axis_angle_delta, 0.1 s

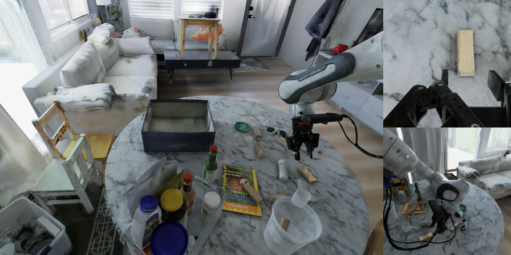R 444 -267 52, -50 28 -82, 49 87 0, 55. Camera 371 443 586, 57 -55 -61, -66 -75 5

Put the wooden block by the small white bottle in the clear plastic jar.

position: 0.0 0.2 -0.1; rotation: -0.07 -0.53 -0.85 0.3; gripper: 5.5
